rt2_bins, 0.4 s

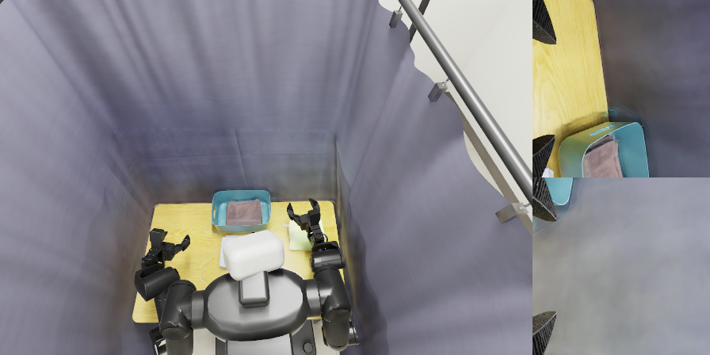R 484 -231 219, 95 13 -28, 13 -99 -2, 92. L 374 344 217, 77 -20 -61, -26 -97 -1, 92. Camera -120 -32 1437, 52 -4 -85, -9 -100 -2

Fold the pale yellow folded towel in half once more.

0 110 139 99 118 142 117 110 128 128 128 128 128 128 0
